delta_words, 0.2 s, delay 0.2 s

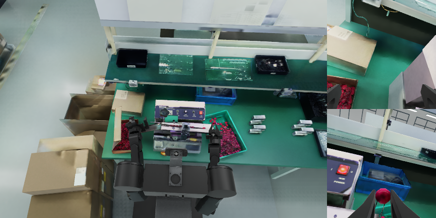R 337 1180 580, 9 -6 99, 96 -25 -10, 18. L -159 1221 633, 4 36 93, 95 -29 7, 99. Camera 1502, 1 86 51, 100 -1 0

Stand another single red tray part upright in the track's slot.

R left 20 down 3 near 2 ccw 2 close 4 L left 2 up 1 close 1
